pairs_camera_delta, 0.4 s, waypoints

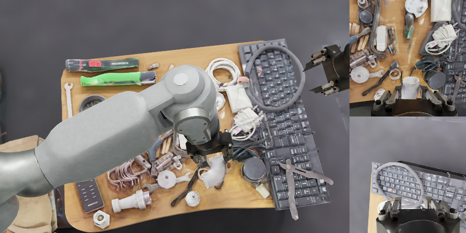R 295 -80 954, -23 14 96, 29 95 -7, 43. L 93 101 948, 25 46 85, 96 -25 -14, 34. Camera 1009, 0 -37 -93

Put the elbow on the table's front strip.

R: position x=+0 y=+0 z=+0 grip=+1 | L: position x=+43 y=+41 z=+6 rotation rx=+1.1 ry=+7.5 rz=+13.4 grip=-34
